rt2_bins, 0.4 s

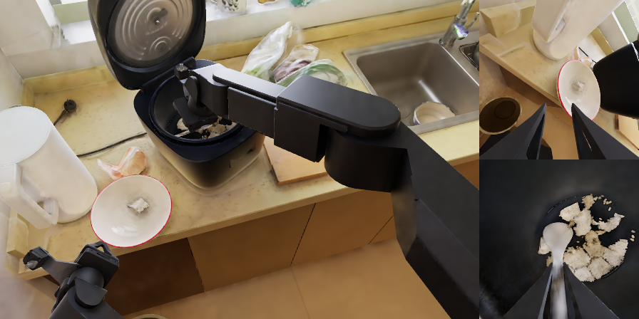R 640 34 143, 20 24 -95, 30 -94 -17, 16. L 408 284 102, 78 0 -62, 42 -74 53, 40. Camera 113 71 773, 54 -15 -83, -27 -96 0

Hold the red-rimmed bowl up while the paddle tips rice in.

0 131 122 122 135 117 144 255 128 128 128 128 128 128 152
